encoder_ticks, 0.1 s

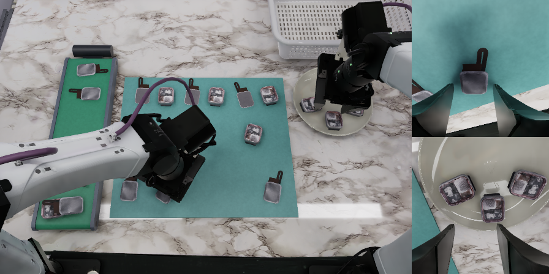R joints 6 103 74 -42 5 11, 368 -272 71, 32 -5 -95, -11 -99 2, 54. L joints -51 99 58 -40 -3 -21, 185 81 22, 14 -7 -99, -48 -88 0, 52. Camera 7 3 704, 40 0 -92, 2 -100 1
2112,3223,2895,1568,2107,2170,54,1470,3173,2704,1593,2015,1805,52

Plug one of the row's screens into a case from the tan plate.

2069,3187,2855,1609,2081,2111,56,1470,3173,2703,1596,2015,1805,52
